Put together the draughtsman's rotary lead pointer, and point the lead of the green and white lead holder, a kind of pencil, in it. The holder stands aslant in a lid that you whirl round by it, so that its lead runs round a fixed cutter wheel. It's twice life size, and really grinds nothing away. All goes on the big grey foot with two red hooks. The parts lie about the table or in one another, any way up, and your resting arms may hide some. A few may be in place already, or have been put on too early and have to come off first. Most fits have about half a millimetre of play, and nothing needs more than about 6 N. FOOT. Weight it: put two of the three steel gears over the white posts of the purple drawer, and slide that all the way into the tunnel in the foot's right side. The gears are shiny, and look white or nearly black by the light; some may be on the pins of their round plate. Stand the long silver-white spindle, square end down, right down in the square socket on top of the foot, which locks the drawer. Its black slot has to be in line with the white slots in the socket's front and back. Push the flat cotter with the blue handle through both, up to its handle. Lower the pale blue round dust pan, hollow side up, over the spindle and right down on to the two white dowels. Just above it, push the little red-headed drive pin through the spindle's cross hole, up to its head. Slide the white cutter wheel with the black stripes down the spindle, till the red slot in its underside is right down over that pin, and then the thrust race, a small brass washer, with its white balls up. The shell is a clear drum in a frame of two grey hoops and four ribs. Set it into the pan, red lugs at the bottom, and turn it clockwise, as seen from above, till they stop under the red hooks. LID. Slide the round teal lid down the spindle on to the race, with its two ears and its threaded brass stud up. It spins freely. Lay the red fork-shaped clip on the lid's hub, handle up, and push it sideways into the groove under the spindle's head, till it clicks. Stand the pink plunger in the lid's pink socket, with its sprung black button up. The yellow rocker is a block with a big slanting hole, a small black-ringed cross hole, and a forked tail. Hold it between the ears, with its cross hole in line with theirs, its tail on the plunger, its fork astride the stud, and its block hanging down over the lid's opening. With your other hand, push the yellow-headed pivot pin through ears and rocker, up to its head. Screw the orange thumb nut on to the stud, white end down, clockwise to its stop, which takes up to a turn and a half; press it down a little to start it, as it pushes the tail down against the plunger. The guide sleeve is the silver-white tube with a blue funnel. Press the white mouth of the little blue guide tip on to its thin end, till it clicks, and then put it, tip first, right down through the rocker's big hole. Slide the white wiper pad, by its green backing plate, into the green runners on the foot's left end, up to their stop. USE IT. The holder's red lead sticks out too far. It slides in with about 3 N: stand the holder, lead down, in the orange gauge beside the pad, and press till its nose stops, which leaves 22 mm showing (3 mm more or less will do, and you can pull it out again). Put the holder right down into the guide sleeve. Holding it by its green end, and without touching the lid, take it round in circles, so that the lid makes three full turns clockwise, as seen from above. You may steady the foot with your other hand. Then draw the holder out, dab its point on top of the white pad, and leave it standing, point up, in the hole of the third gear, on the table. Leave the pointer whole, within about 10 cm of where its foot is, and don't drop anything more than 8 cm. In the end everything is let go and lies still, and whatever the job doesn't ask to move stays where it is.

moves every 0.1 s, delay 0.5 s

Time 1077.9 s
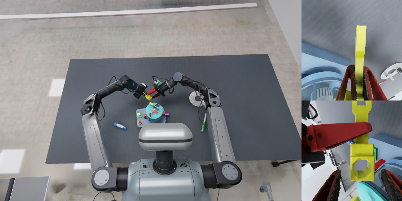C566 R492761369422556471560580492043 L486769376544589509558464573008

R497503498
R497503498
R496503497
R496503498
R496503498
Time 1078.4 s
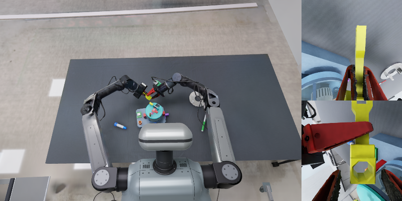C566 R491762368423556470560579492043 L486769376544589509558464573008

R496502498
R498501498
hold
R499501499500500500460
R500501500500501500460
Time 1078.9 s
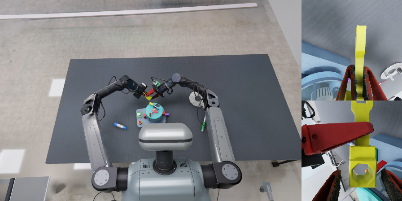C566 R490763367423556470560579492043 L486769376544589509558464573008

R499500500500501500471
R499500500500500500472
R499500500500500500472
R500500499500500500472
hold
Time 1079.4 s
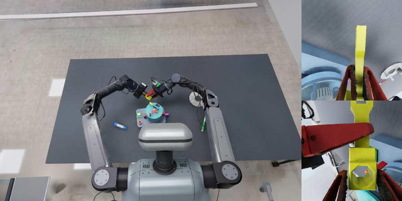C566 R490763367423556470560579492028 L486769376544589509558464573008

hold
hold
hold
L500500500500500500514
L500500500500500500512
L500500500500500500508
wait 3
L496492499
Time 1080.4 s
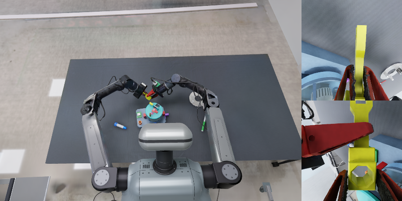C566 R489764367423556471560579492028 L486769376544589509558464573014

L492484498
L487475498
L483472497
L488483498
L494496498
L499503497
L500503496
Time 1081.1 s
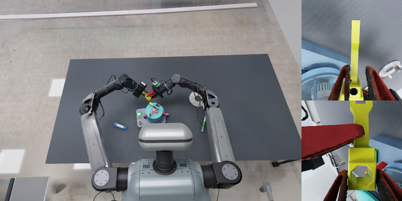C566 R489764367422556471560579492028 L486766376545589509558464573018

L500502497
L500502497
L499502498
L500502498
hold
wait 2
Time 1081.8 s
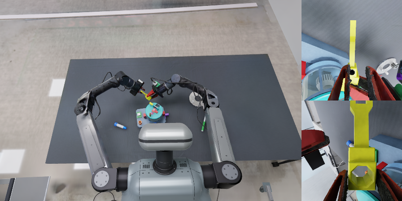C566 R489764367422556471560579492028 L482758376544589510557463573018

hold
R504497501501498501490 L493498499500500500510
R507495501502497502490 L488497498500500500510
R509493501503497502490 L484496499500500500505
R511492503503497501490 L484495499
R513490504503497501490 L485495498
R511490504503496502490 L485494499
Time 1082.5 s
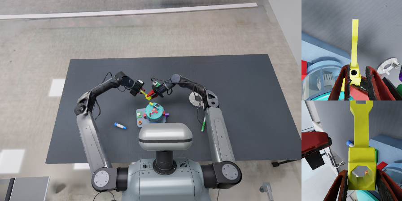C566 R490764367423556470560579493028 L482759376544589510558464573020

R512490504503496502490 L485494499
R511491504503497502490 L485494499
R511490503504496502490 L485494499
R513490504504496502490 L485494499
R513490504504496502490 L485494498
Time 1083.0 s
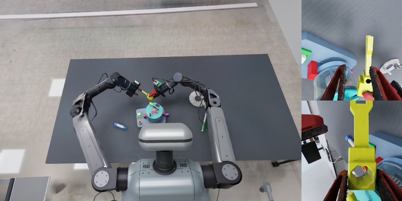C566 R493761366423555468559581500028 L476758374544589509557464574027

R513490504504497502490 L485494498
R511489501506493503490 L490495500509518502500
R512488498508490504490 L496497501518535503500
R507489498506492503490 L500497501515528502500
R507489497506492504490 L501497501515529502500
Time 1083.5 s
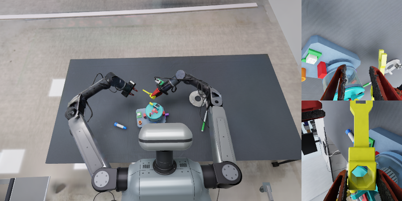C566 R498757366424554463554583511028 L468756372544589509557464574027

R508488496508490505490 L501498502519538503500
R508490498507492503490 L501498502514528502500
R508490498507492503490 L502497502515528502500
R509489496508490505490 L502497502519537503500
R508490497506492504490 L502497502515529503500
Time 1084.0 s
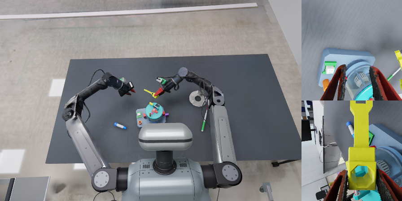C566 R502753365427554458546584528028 L464756371544589508582456536027

R508489497507492503490 L501497502515529502500
R509488496509489504490 L501497502519538503500
R508490497507491503490 L502498501515529502500
R505493498507491504490 L502498501517532503500
R503495497510488505490 L501498501522544504500
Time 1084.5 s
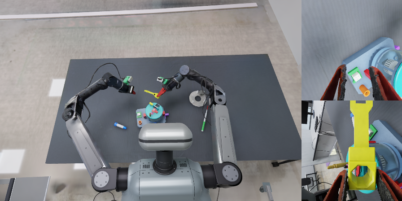C566 R506749363430554454534583545028 L464756371544589508587460472027

R501496496511486505490 L500498502524547504500
R498496496511485506490 L500498502524547504500
R497496495510486506490 L500498501524547504500
R497496495510486505490 L500498501524547504500
R499496495511485505490 L500499502524547504500
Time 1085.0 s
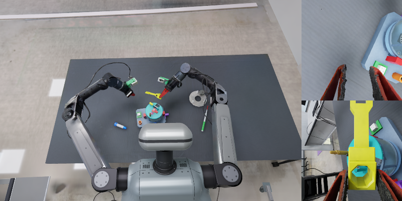C566 R510745360435556448517577561028 L465755371544590508547485413027

R498496496511486505490 L500499502524547504500
R498496497509489504490 L504497497514526498500
R498497497507491503490 L507495493503505492500
R499497497506491503490 L507495490500501489500
R499498497505493503490 L506497491500501491500
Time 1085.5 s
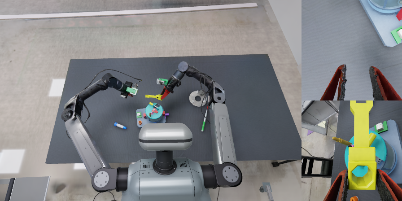C566 R510744358443559443490564576028 L465755371544590508458528414027

R498498498505493502490 L505497490499500491500
R499498498506492503490 L508496490500501490500
R499497498507492503490 L508496489500501490500
R499497498506494502490 L506497491500501492500
R500497498505493503490 L507496491500501491500
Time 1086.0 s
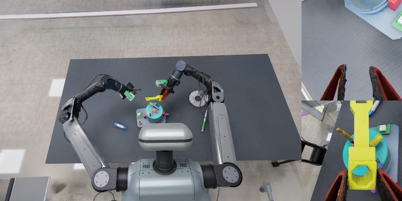C566 R510743356449563441472552580028 L468753369553584508437546438027

R500498499506492503490 L508496490500501490500
R500499498506492503490 L508496489499500490500
R498498498505493503490 L506496491499500491500
R497499498505493502490 L506496491500501491500
R497500499506493502490 L507496490500501491500
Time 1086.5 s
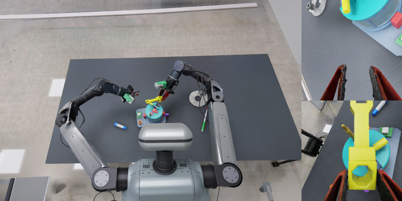C566 R510743355454566441458542580028 L472751363566575507444556439027

R496500498507492503490 L508496489500501490500
R496500498506493503490 L507496491500500491500
R496500499505493503490 L508500494499500494500
R496500500506493503490 L511501496500500495500
R496500499506493502490 L514502496500500495500
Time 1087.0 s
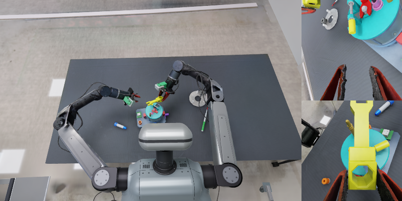C566 R510743354457569442446532578028 L476749358578563505453564440027

R496500499505493502490 L513502495500501495500
R497499499503495502490 L509501497501501497500
R497500499503496502490 L509502499
R498500500504495502490 L510503500
R497500500505495502490 L511504500
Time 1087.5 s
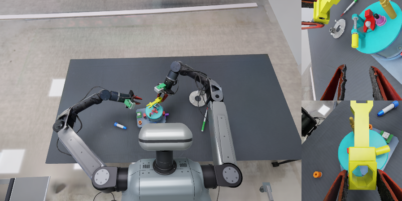C566 R509743354461573444435521573028 L480749355585553505461569439027

R497500499504495502490 L511503500
R497499499503495502490 L510503501
R498500500503496501490 L509503501
R498499500503497501490 L506502501
R497500499505494502490 L504500502
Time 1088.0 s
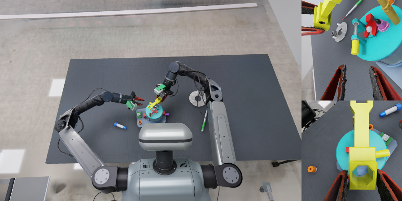C566 R508744353463575445428515568028 L483750354587550505462571440027

R496501499507491504490 L502500502
R495501499507491504490 L502500502
R496501499504495502490 L502500502
R498502500 L502500502
R499502500
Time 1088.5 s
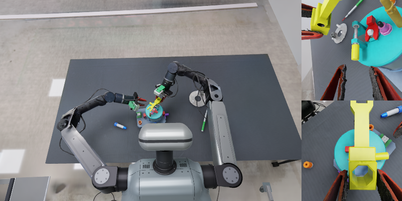C566 R508744353465577446422508562028 L486752353587550504462571441027

R499503500
R499503500
R499503500
R499504500
R499504500
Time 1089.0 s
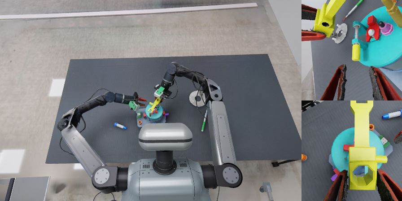C566 R507745352467579449416501555028 L487752353587550504462571441027

R499504500
R498503500501499500490
R498503500
R498503500
R499504500
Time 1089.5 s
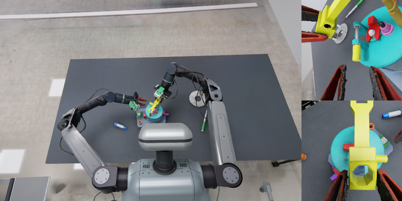C566 R507746353467580449416501555028 L487752353587549504462571441027

R499503500
R498502500
hold
hold
hold
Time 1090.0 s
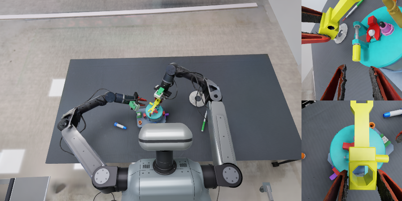C566 R506747352468580449416500554028 L487752353587549504462571441027

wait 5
L504502500
L508504499
L510505498
L510504498
L508502499
L507502499
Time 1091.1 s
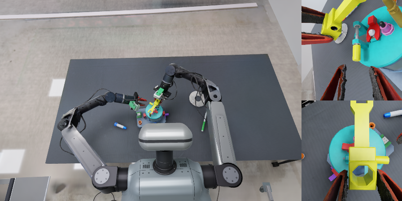C566 R506748352468580449415500553028 L487752354587550504462571441027

L506503499
L506503499
L506503499
L505502500
L505502500499501500500
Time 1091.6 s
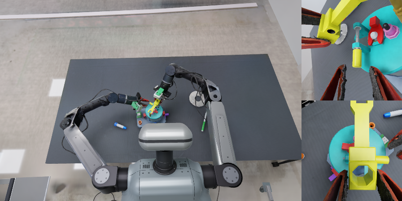C566 R506748352468580449416500553028 L491754354587550504462571441027

L504502500
L504502499
L503501498
L503501499
L503501499
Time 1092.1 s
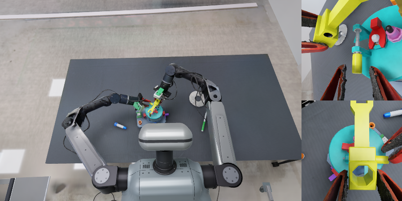C566 R506748352468580449416500553028 L493755354587550504462571441027

L503502499
L502502499
L502501500
L502501500
L503501500
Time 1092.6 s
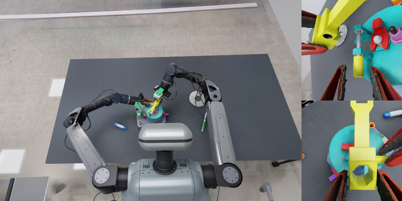C566 R506748352468580449416500553028 L495756354587549504462571441027

L503502500
L503501500
L502501499
L502501499
hold
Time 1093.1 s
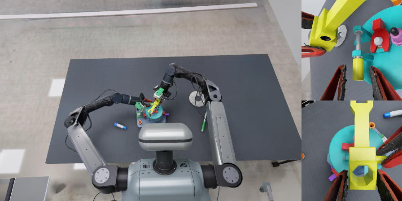C566 R506748352468580449416500553028 L496757354587550503462571441027

hold
L501500500500500500472
L500500500500500500472
L500500499500500500487
L500499500500500500488
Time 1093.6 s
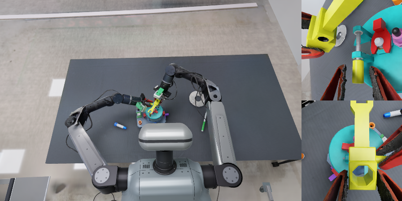C566 R506748352468580449416500553028 L497757354587550503462571441027

L500499500500500500488
L500499500500500500488
hold
hold
hold
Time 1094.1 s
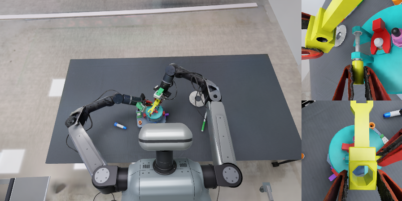C566 R506748352468580449416500553028 L497758354587550503462571440012

hold
L499500500
L498499501
L498499501
L498499501
L498499500
L498499501
L497499502
L497499502
L497499503
L497499503
L496499503
L496499503
L496499504
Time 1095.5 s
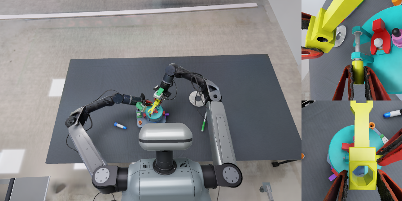C566 R506748352468580449416500553028 L497758353587549503462570440012

L495499504
L495499504
L495499504
L495499504
L495499503
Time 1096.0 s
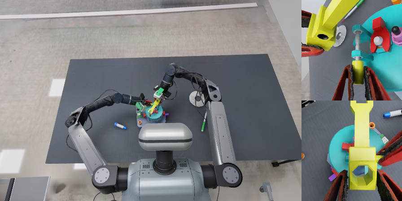C566 R506748352468580449416500553028 L496758354587549503462570440012

L496499503
L496499503
L495499503
L495499503
L495499504
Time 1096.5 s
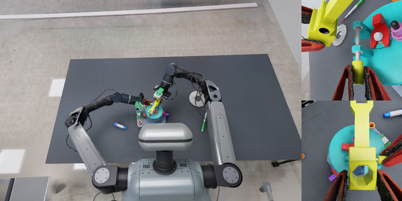C566 R506748352468580449416500553028 L495758355587549503462570440012

L495499504
L496499503
L496499503
L496499503
L495499504
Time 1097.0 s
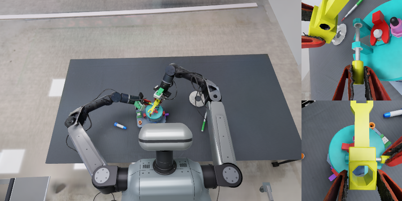C566 R506748352468580449416500553028 L494758355587549503462570440012

L495499504
L495499504
L495499503
L495499503
L495499503
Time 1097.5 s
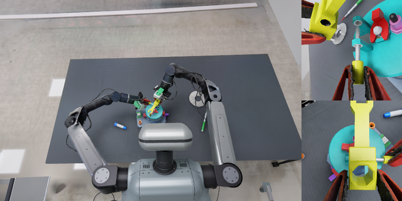C566 R506748352468580449416500553028 L494758356587549503462570440012

L495499503
L495499504
L495499503
L496499503
L496499503
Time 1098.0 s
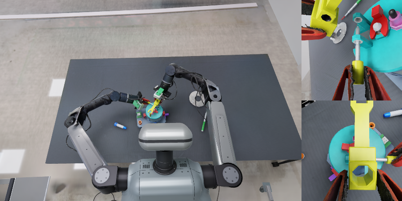C566 R506748352468580449416500553028 L492758357587549503462570440012

L495499503
L496499503
L495499503
L495499503
L495499503
